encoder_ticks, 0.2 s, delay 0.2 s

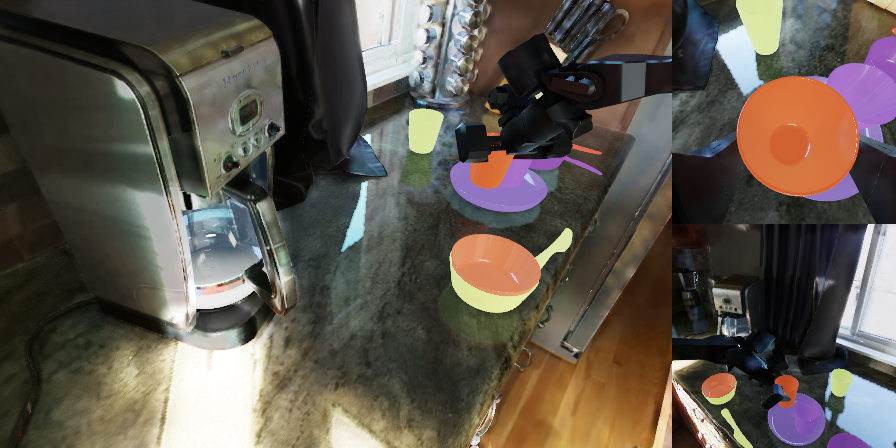R joints -11 92 70 -30 20 23, 405 -134 95, 52 -44 -73, -64 -77 0, 67. Camera 188 545 427, 52 -60 -60, -75 -66 2
1928,3092,2849,1711,2270,2305,67

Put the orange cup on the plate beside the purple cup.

1913,3109,2779,1801,2260,2294,27
